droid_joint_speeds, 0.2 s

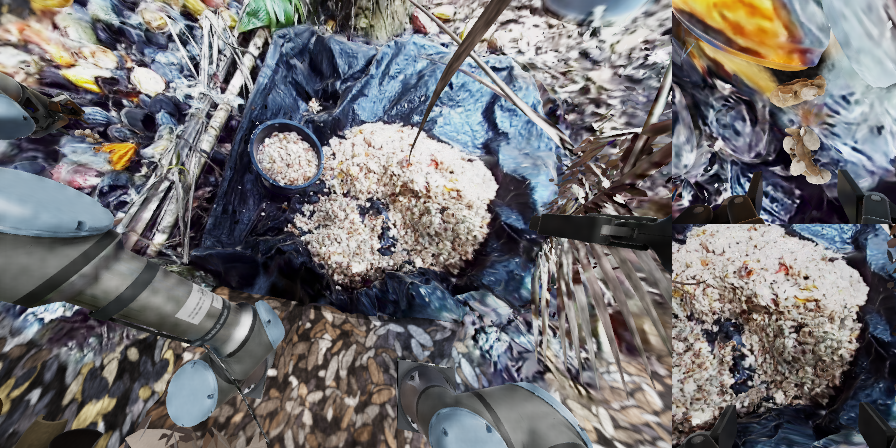R joints -72 -53 -111 -78 81 17, 372 -345 522, 47 -1 -88, -2 -100 0, 88. L joints -37 -122 -61 -55 89 180, 617 868 437, 32 42 -85, -79 62 0, 59. Camera 226 -38 807, 37 11 -92, 13 -99 -7

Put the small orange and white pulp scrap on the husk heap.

[0.00, 0.00, 0.00, 0.00, 0.00, 0.00, 0.00, 0.00, 0.00, 0.00, 0.00, 0.00, 0.00, 0.34]
